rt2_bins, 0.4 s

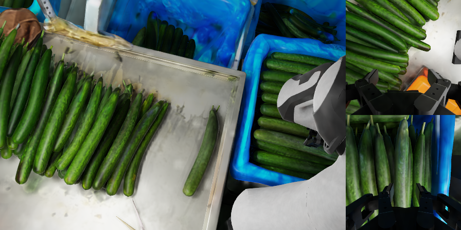R 227 -464 357, -13 8 -99, -86 49 15, 39. L 331 285 632, -1 1 -100, -100 -1 1, 85. Camera -29 -37 1440, 33 -7 -94, -21 -98 0

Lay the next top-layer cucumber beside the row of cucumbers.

0 129 128 128 128 128 128 136 128 128 128 128 128 128 0
